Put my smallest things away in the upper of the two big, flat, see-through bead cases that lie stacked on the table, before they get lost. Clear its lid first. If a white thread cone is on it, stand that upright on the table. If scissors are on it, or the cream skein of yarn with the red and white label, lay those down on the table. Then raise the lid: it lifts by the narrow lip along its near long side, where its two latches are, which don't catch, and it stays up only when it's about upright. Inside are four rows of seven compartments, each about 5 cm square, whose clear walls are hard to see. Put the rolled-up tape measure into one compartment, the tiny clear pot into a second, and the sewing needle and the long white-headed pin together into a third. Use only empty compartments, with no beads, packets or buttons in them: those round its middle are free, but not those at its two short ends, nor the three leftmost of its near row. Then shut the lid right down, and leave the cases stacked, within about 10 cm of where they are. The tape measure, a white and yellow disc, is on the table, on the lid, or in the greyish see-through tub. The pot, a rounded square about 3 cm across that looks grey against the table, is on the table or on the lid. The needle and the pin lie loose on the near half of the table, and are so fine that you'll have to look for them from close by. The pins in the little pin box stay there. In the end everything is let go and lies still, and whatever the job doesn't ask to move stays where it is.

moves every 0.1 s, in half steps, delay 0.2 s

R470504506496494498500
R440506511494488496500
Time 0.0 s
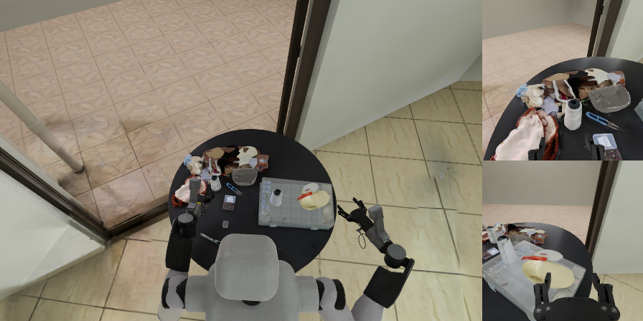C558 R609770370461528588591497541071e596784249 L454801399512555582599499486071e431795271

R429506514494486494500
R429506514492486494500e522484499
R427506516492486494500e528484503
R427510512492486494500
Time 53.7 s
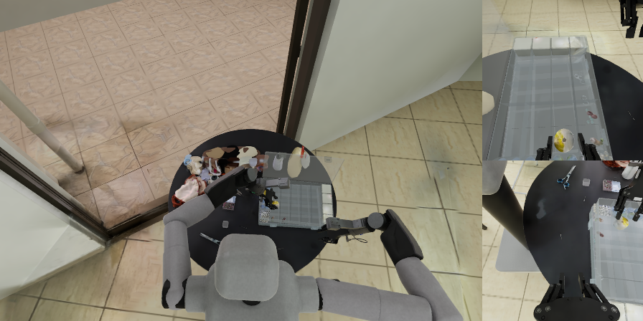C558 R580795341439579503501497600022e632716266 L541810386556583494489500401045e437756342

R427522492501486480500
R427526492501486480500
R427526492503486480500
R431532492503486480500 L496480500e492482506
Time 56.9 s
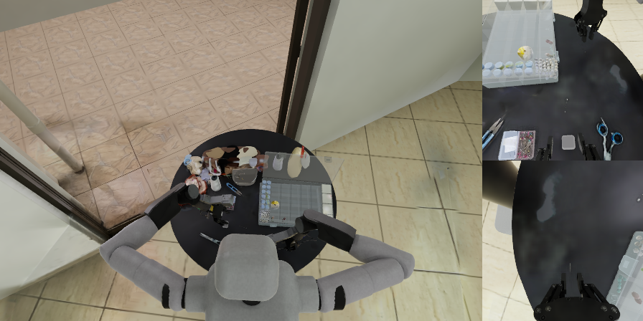C558 R547819338481598496476500597019e628740301 L481813368556583494488501401045e391744312

R502498504 L488514495
L488512495
L488510497
L488512497
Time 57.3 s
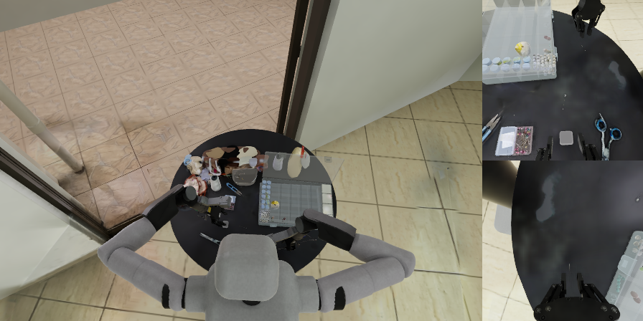C558 R547818338481598496476499597019e628739301 L479814367556583493488500401045e390744310

L490512495
L492510496
L496506498
Re500490504 L498504498
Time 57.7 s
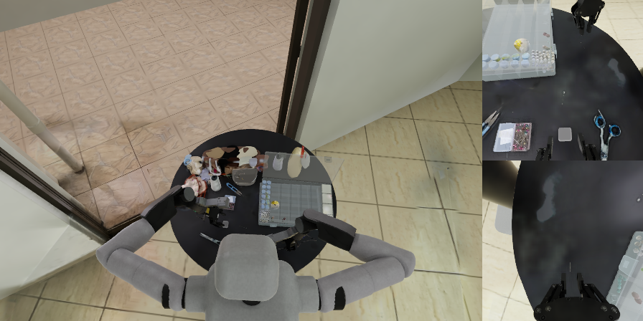C558 R547819338481598496476500597019e628738302 L477816367556583494488500401045e389744309

Re500490504 L498504498
L498504498
L498504498
hold
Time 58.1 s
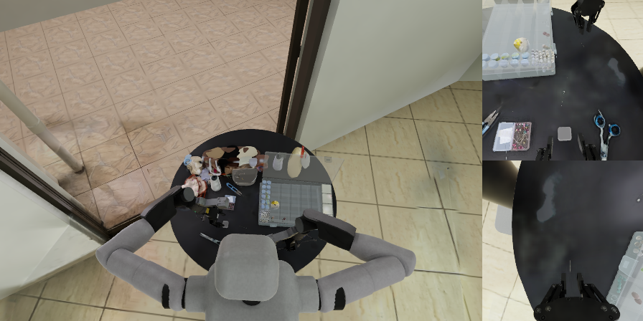C558 R547818338481598496476499597019e628738302 L477816367556583493488500401045e389744309

hold
hold
hold
R494520498
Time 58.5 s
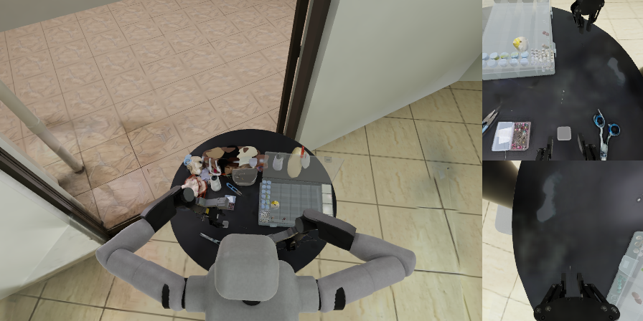C558 R547819338481598496476500597019e628738302 L477816366556583493488500401045e389744309

R490536499
R488540491
R490532493
R490526493
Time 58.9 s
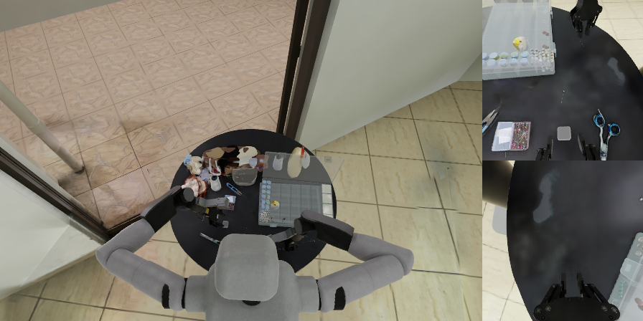C558 R545824338481598496476499597019e627740304 L477816366556583493488500401045e389744309

R492520494
R496518494
R498514498
R498512496
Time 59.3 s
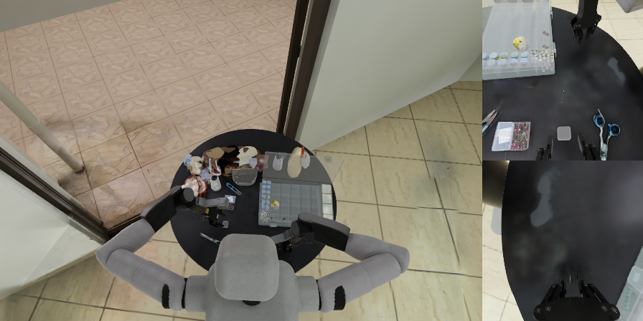C558 R544828338481598496476499597019e626741305 L477816366556583493488500401045e389744309

R498510498
R500508496
R500506498
R498506498
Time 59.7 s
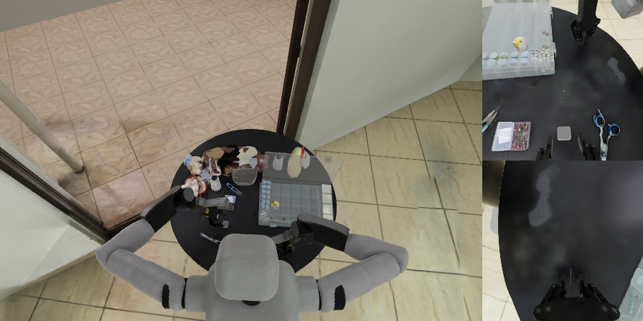C558 R544829338481598496476499597019e626742305 L477816366556583493488500401045e389744309

R498506498
R498506496
R500506496
R498506498
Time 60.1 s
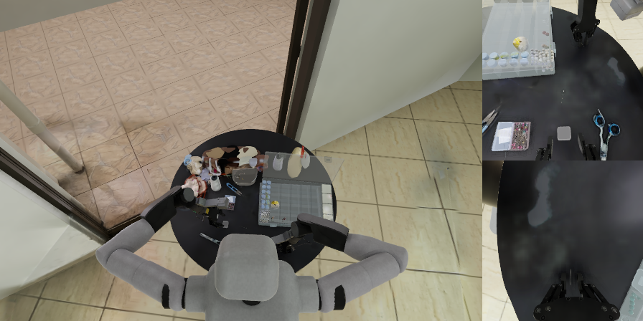C558 R544830338481598496476499597019e626742305 L477816366556583493488500401045e389744309

R498506498
R498504498
R500504498
R500504498
R500504498
R500504498
R500504498
R500504498
R500504498
R500504498
R500504498
R500504498
R500504498
R500504498
R500506498
R500508498498500500491
R500508498498500500491
R500508498500500500493
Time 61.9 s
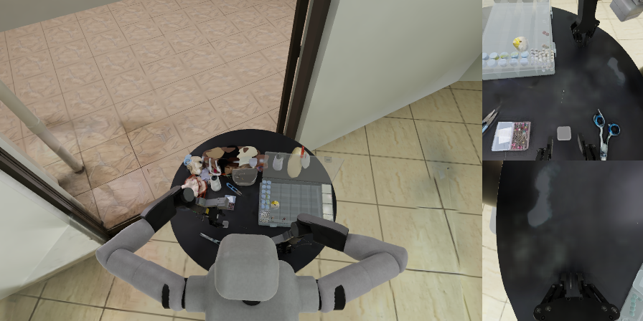C558 R544831337481598495476500597015e626743306 L477816366556583493488500401045e389744309

R500504496
R500504496500500498492
R500504496500500498494
R498502494
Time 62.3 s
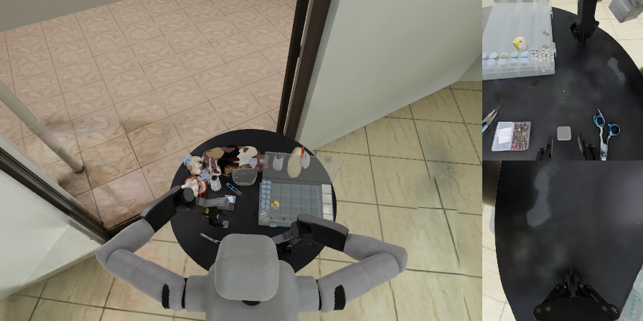C558 R544832338481598496476499597000e626743306 L477816366556583493488500401045e389744309

R498502494
R498502494
R498502496
R504478498
R508454500
R511436509
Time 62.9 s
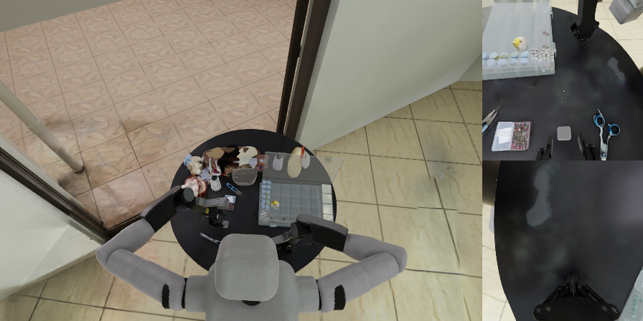C558 R544831336482598494475501597000e626742305 L477816366556583493488500401045e389744309

R511436511
R507460512
R503484510
R500496504
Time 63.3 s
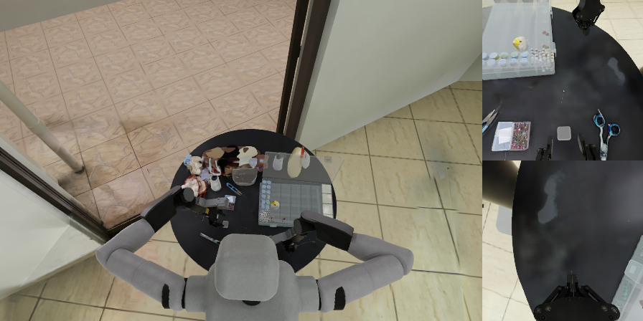C558 R546820337481598495476500597000e628738303 L477816366556583493488500401045e389744309

R500498504
R500498504
R500498502
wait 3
L508524500
L514548499
L516552493
L514542493
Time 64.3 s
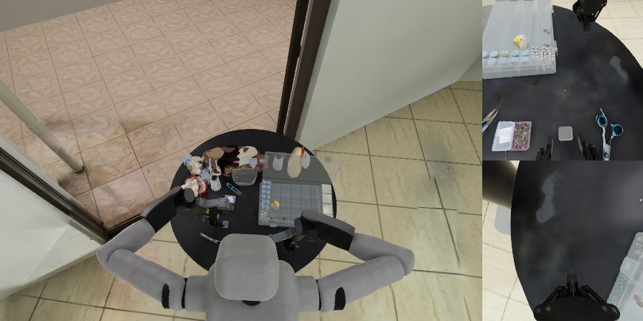C558 R546820338481598496476500597000e628738303 L478821367556583494488501401045e390745310

L510530495
L510524495
L506512500500502500494
L504504498500502500494
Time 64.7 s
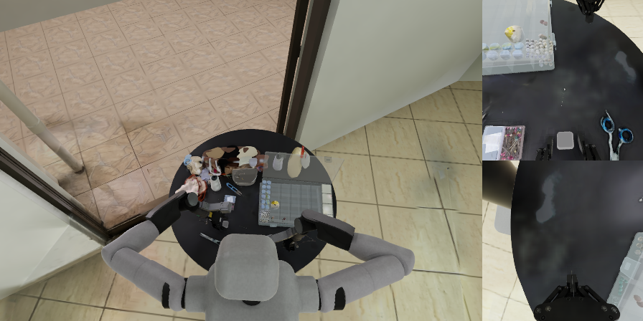C558 R546820338481598496476500597000e628738303 L480828366556583494488500401045e391748311

L502500500500500500488
L502498500500500500488
L502498498500500498488
L502498498500500498488
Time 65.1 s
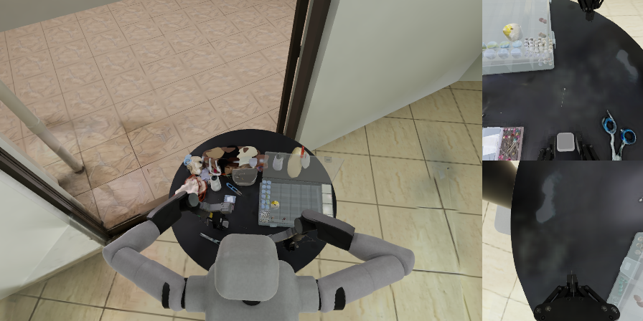C558 R546820338481598496476500597000e628738303 L480828366556583493488500401031e392749311

L502500500500500500488
L502500500500500500488
L502498500500500500494
L502498500500500500494
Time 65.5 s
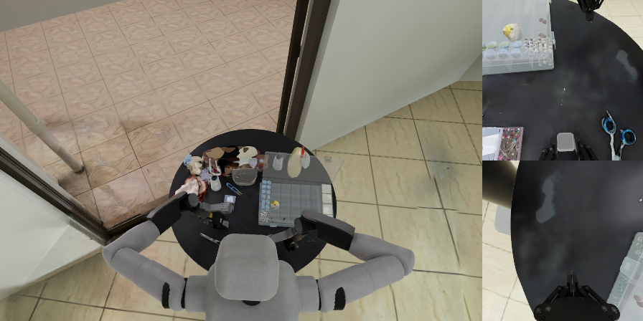C558 R546820338481598496476500597000e628738303 L480828366556583493488500401029e392749311

L502482500500500500494
L500464502500500500504
L498454504
L498454504
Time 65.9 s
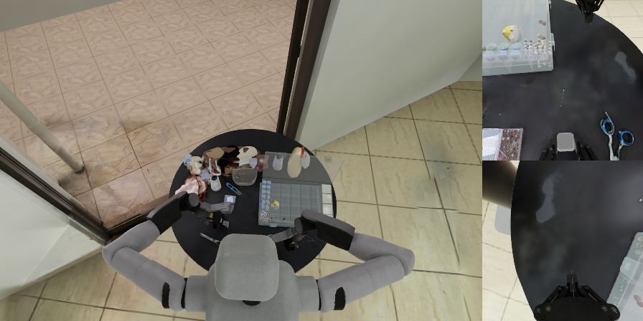C558 R546820338481598496476500597000e628738303 L480825366556583493488500401029e391748311

L500472502
L500490502
hold
hold
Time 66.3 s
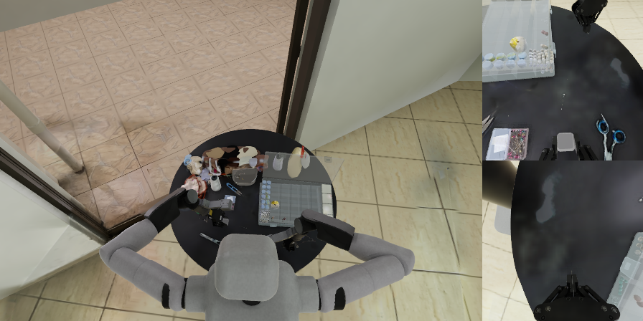C558 R546820338481598496476500597000e628738303 L480819366556583493488500401029e391746311

L530470508500496500500
L563442517500492500500
L579442520502494498500
L573458518502496498500
L569468516502496498500
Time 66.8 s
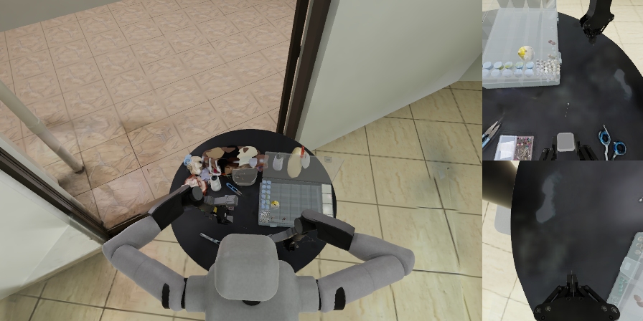C558 R546820338481598496476500597000e628738303 L490812369556583496493499400029e394747315

L569472518502496500500
L571476516500496500500
L571478518500496498500
L571482520502496498500
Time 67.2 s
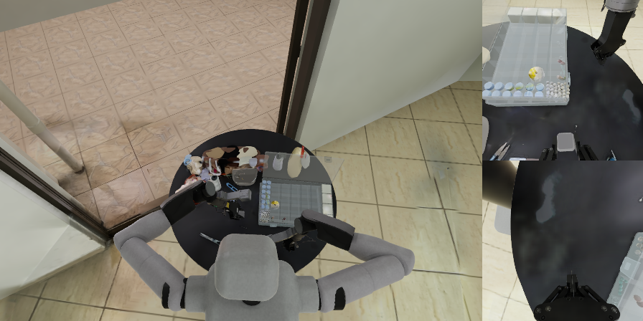C558 R546820338481598496476500597000e628738303 L503806372556583498497499400029e401749324

L571484520502494500500
L571486516
L571488516500496498500
L573490520500494498500e562520531
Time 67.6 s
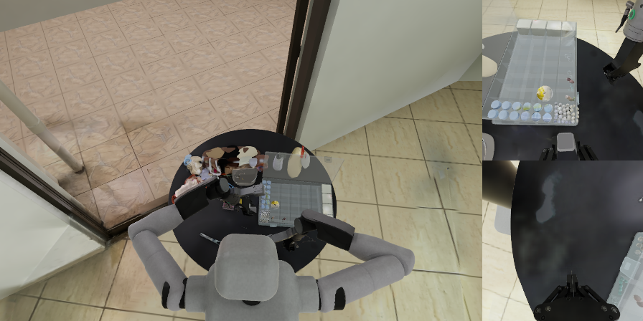C558 R546820338481598496476500597000e628738303 L517803375556583500500500400029e411751332

L573490518500494500500
L573494516500494500500
L573494518500494498500
L571494518
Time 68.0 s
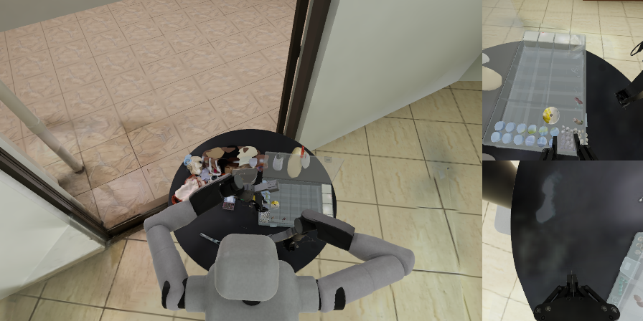C558 R546820338481598496476500597000e628738303 L533802380556583504506501400029e425754338

L571496516500494500500
L569498516500492500500
L563498513500494500500
L545500510e541490512
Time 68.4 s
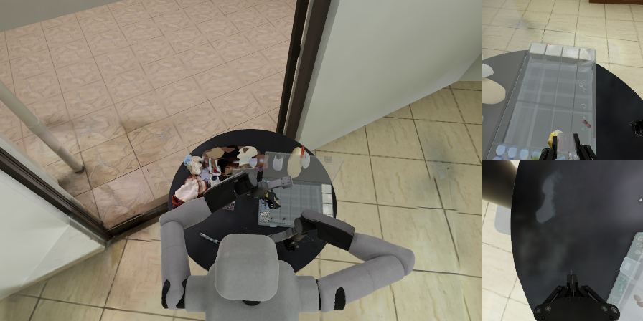C558 R546820338481598496476500597000e628738303 L546801383556582506509501400029e436755342

L528512507500498500500e522492507
L514524507500498500500
L510530501
L508526500
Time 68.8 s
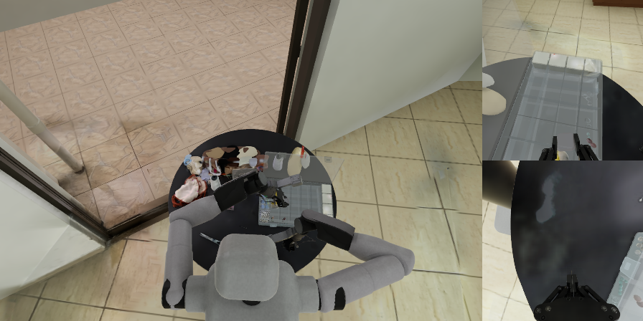C558 R546820338481598496476500597000e628738303 L552802385556582507512501401029e443755343

L508520502500498500500
L506514502
L504514498e500490504
L500516500e496486506
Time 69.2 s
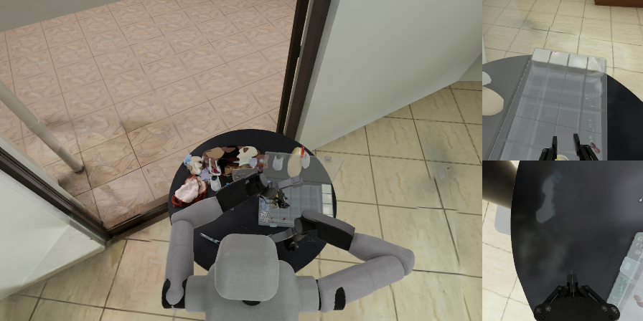C558 R546820338481598496476500597000e628738303 L554806385556582507513500401029e444757343

L494518506
L496516504
L498508502
L500506500
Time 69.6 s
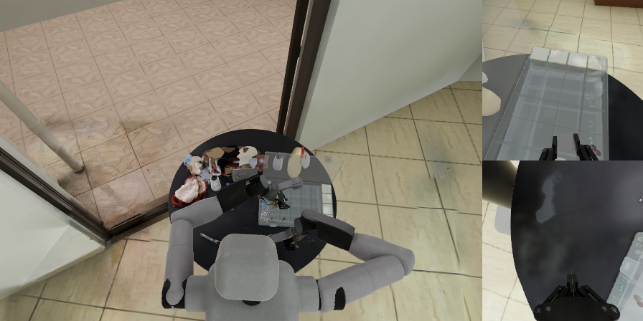C558 R546820338481598496476500597000e628738303 L554809385556582507513500401029e444756343

L500504500
hold
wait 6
L500500500500500500514
L500500500500500500511
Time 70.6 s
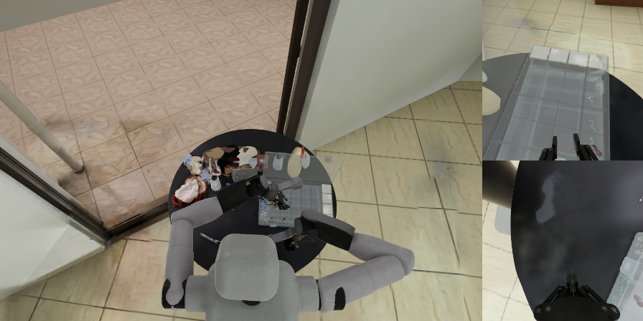C558 R546820338481598496476500597000e628738303 L554809385556582507513500401029e444756343

L500500500500500500507
hold
hold
hold
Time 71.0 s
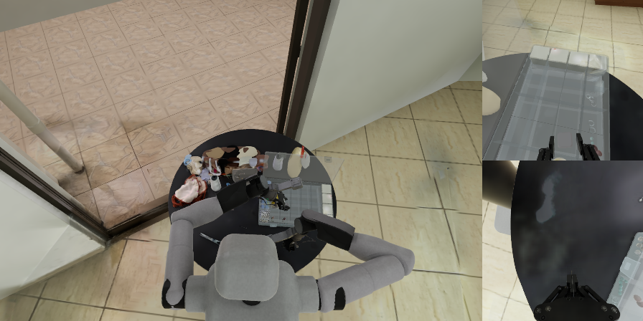C558 R546820338481598496476500597000e628738303 L554809385556582507513500401039e444755343

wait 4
L494470502
L490442505
L494448506
L473464513504494498500
L447468517506490498500
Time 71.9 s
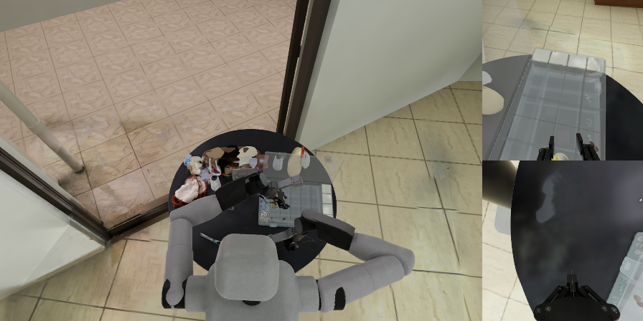C558 R546820338481598496476500597000e628738303 L553802386556582508513500401039e441753344

L435462523508490498500e438482493
L461476512504494498500e458478498
L459476516506494500500
L447472517506492500500
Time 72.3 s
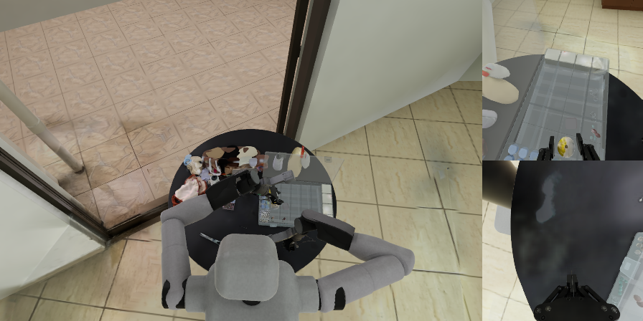C558 R546820338481598496476500597000e628738303 L542796389557581515520504402039e432751342

L435464523508490498500
Re500488504 L459474514506494498500
R507478518500494500500e500480508 L459476512504494498500e459478490
R516458539500486500500 L447472515504492498500e451472486
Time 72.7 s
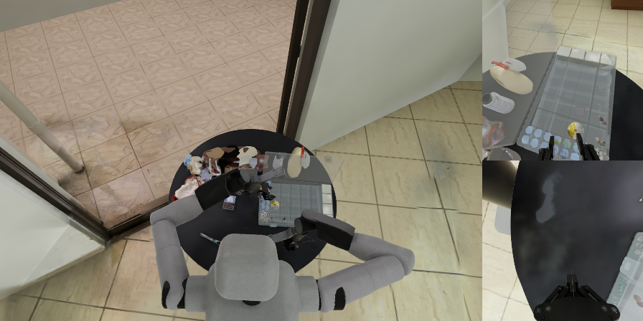C558 R546820337481598495476500597000e628737303 L533792393556580521524508403039e424749341

R517450553502488500500 L431466528508490500500
R510468538502494500500 L457476514506494498500
R510476542502492502500 L459474514506494498500
R515474549500488500500 L447470517506492498500
